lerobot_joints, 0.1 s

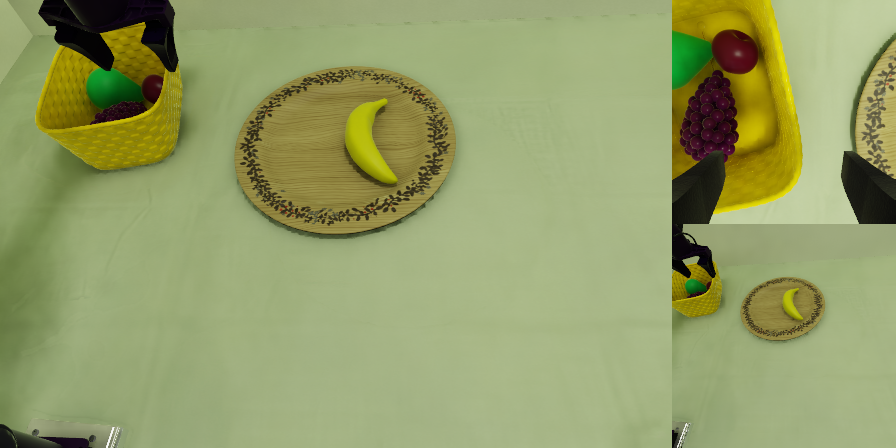R joints -4 117 -100 2 68 0, 450 -23 151, 17 2 -98, -7 -100 -3, 78. Camera -31 -333 511, 54 12 -83, 5 -99 -11
{"j1.pos": -3.9, "j2.pos": 116.8, "j3.pos": -99.8, "j4.pos": 2.4, "j5.pos": 67.6, "j6.pos": -0.5, "grip.pos": 77}

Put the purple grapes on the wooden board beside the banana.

{"j1.pos": -0.8, "j2.pos": 116.7, "j3.pos": -100.9, "j4.pos": 5.7, "j5.pos": 68.6, "j6.pos": 2.2, "grip.pos": 77}
